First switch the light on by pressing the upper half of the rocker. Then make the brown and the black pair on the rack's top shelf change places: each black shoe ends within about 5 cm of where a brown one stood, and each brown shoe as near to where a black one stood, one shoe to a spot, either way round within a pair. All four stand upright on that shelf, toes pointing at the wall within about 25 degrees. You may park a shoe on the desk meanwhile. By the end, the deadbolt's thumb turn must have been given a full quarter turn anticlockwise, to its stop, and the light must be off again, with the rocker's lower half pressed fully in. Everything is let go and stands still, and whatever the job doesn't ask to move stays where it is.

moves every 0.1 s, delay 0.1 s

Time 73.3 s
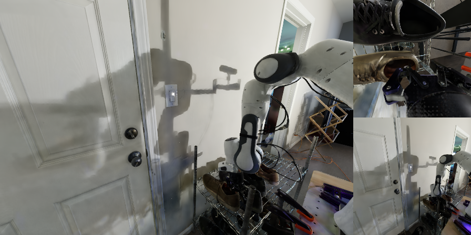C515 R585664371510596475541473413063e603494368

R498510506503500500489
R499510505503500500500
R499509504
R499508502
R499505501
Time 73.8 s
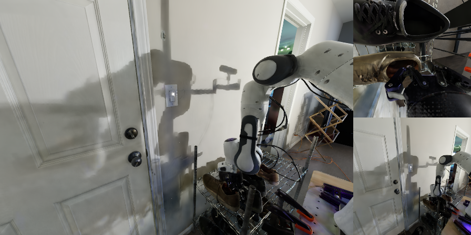C515 R584666372510597477542475413052e602495368

R499502501
hold
R500498501
R500498501
R500498500500500500460
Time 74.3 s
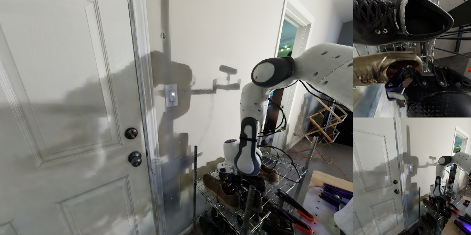C515 R584667372510597478541476412052e601497368

R500498500500500500460
R501498499500500500460
R501498499500500500460
R501498499500500500469
R501498499500500500478
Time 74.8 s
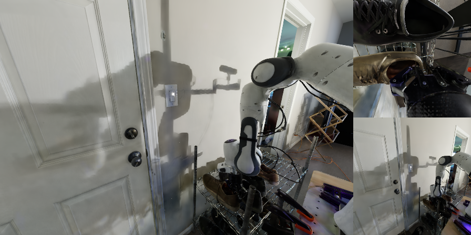C515 R584667372510597478541476412013e601497368

R501498499500500500487
R501498499500500500490
R500498499500500500490
R500498499500500500490
R500498499
R500498499
R500498499
R500498499
R500488499
R500479500
R499460501
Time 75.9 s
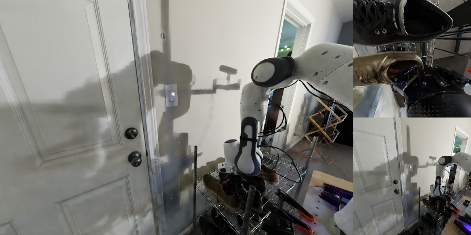C515 R584666372510597478541476412011e602494367

R499444502
R499427501
R501415500
R503417499
R505424499
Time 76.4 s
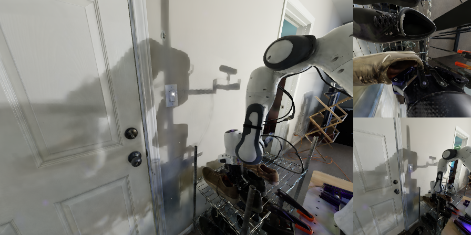C515 R582646373509597479541477412011e608480360

R506447498
R506468497
R504484497
R501494497497499500490
R499497499497499501490
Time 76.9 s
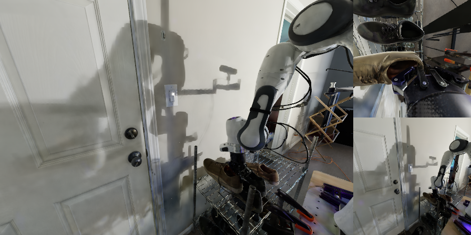C515 R584634372511597480540478411011e614467351

R498497501
R498497503
R498497504
R498497504
R498498503
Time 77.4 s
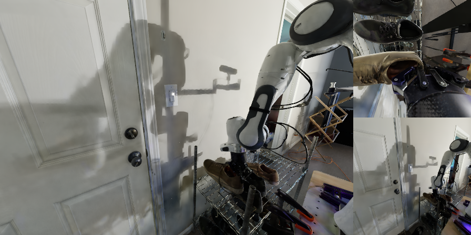C515 R584633372510597478541476412011e615467351

R498499502
hold
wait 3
R510497505
R521493511
R539489521
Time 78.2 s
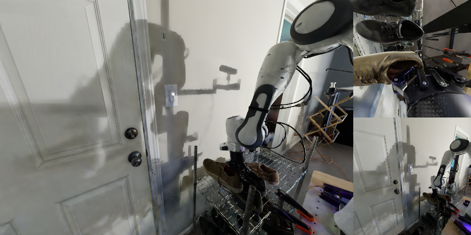C515 R585632373510597478542476412011e617467350

R553487529
R568489536
R576491539501499500490
R580495541
R581497542
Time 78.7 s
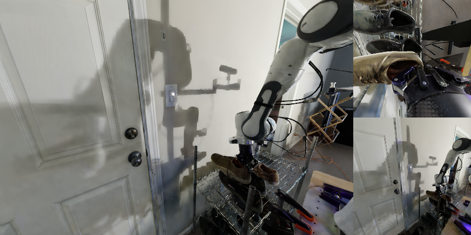C515 R608629386509597478541476412011e626464350

R581499544500497499490
R580501545500496499490
R579503546500496499490
R579507547500496499490
R579510547499496499490
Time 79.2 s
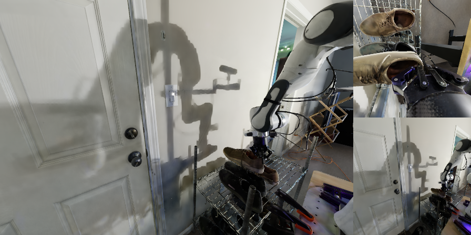C515 R641625404510597479543477413011e639466352

R580512547499497499490
R581513548499497499490
R581514549499497499490
R582514549499497499490
R582515549499497499490
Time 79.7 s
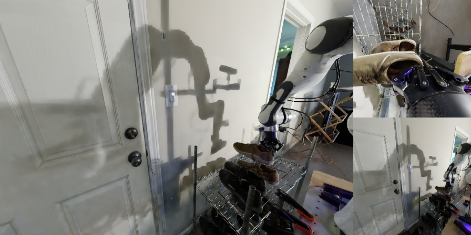C515 R670624420510597479544477413011e650472357

R580517548499497499490
R577519547499497499490
R569525543499497499490
R562529540
R550539533
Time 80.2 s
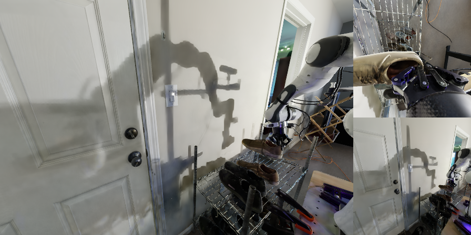C515 R696626434511597480546477414011e660483363

R540546527
R528556520
R520564514
R513571509
R510575507
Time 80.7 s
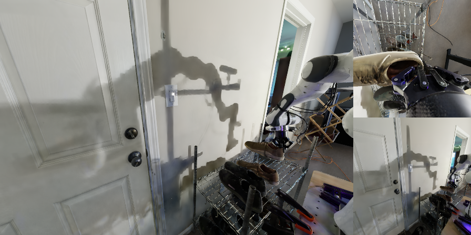C515 R703639439511597478546476415011e665496369

R509574507
R509571508
R508562508
R508554508502499498490
R508543508502499498490
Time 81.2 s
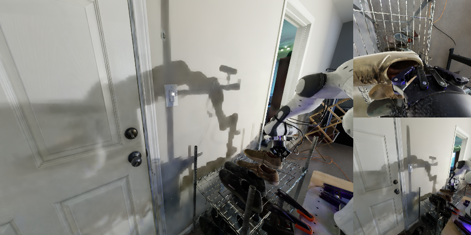C515 R703658439509597477546475415011e667511374

R507535507502499497490
R507526507502498497490e495525506
R506521505502498497490
R505517504502499498490
R504516503
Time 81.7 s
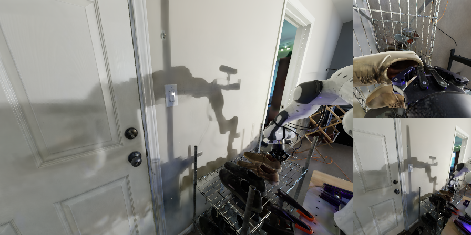C515 R704663440510597477546475415011e667518375

R504516502
R504516501
R503515501
R501511501
R501506502
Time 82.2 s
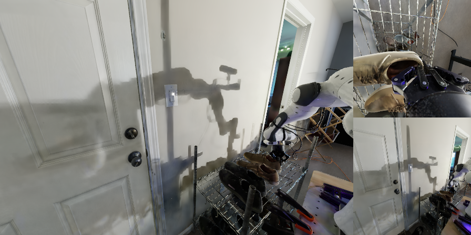C515 R705667440511597478546476415011e667520375

R500501502
R500500502
hold
hold
R500500501500500500536
R500500501500500500536
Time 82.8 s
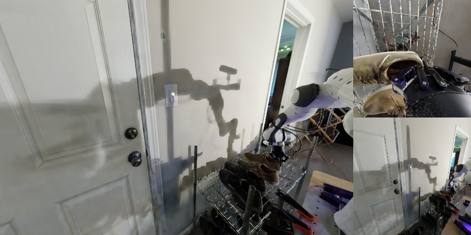C515 R705667441511597478546476415012e667521376

R500500500500500500534
R499501497499500500525
R498502495499500500517
R498502496499500500508
R499501496
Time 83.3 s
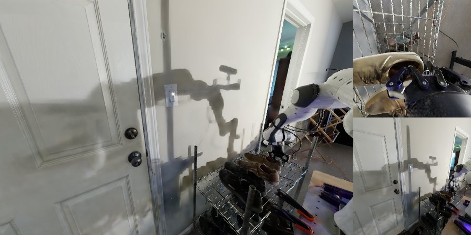C515 R705667441511597479546476415047e667521376

R499499497
R499498498
R500498498
R500498498
R500498498
R500498498
R498487500
R496476502
R491460503
R485448502
